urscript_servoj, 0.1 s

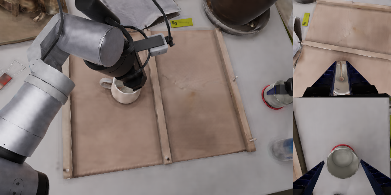R joints -12 -50 4 -92 -48 78 -78, 354 -426 49, 26 -2 -97, -8 -100 0, 103. L joints -42 34 -31 -83 67 70 136, 428 51 102, 11 -56 -82, -98 -19 0, 30. Camera 163 186 700, 30 -21 -93, -14 -97 18
servoj([-0.2113, -0.8744, 0.0765, -1.6085, -0.8300, 1.3542, -1.3539]) # right
rq_move(0) # right
servoj([-0.7407, 0.5953, -0.5366, -1.4521, 1.1769, 1.2262, 2.3814]) # left
rq_move(181) # left

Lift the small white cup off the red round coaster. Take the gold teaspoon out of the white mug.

servoj([-0.2086, -0.8663, 0.0826, -1.5955, -0.8210, 1.3375, -1.3595]) # right
servoj([-0.7410, 0.5956, -0.5369, -1.4529, 1.1769, 1.2259, 2.3813]) # left
